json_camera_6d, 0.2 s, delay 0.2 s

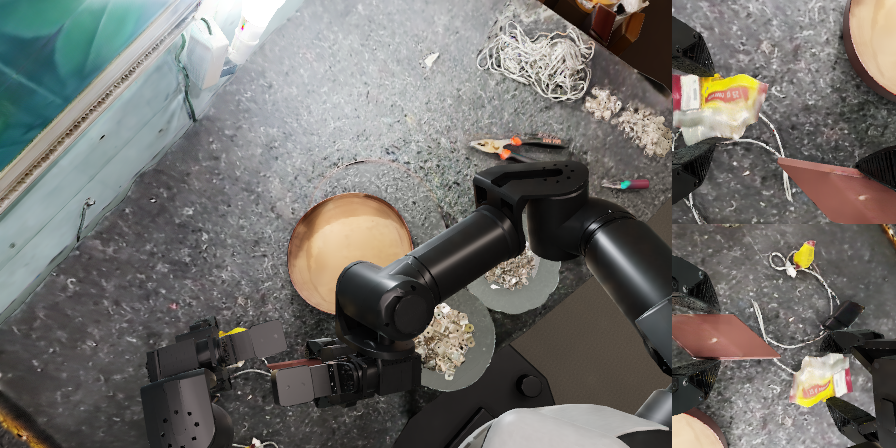R -39 242 987, -40 22 89, -16 -97 17, 45. L -195 218 1023, 0 17 99, 26 95 -17, 63. Camera 1103, 0 -17 -98
{"right": {"position": [-0.039, 0.242, 0.987], "rotation": [-0.903, 0.073, -0.424, -0.160, -0.972, 0.174], "gripper": 0.045}, "left": {"position": [-0.195, 0.218, 1.023], "rotation": [0.965, -0.259, 0.044, 0.263, 0.950, -0.166], "gripper": 0.063}}

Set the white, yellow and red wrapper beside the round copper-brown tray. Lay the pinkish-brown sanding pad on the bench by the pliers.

{"right": {"position": [0.054, 0.156, 1.000], "rotation": [-0.912, -0.106, -0.397, 0.038, -0.984, 0.176], "gripper": 0.000}, "left": {"position": [-0.195, 0.218, 1.023], "rotation": [0.965, -0.259, 0.044, 0.263, 0.950, -0.167], "gripper": 0.052}}
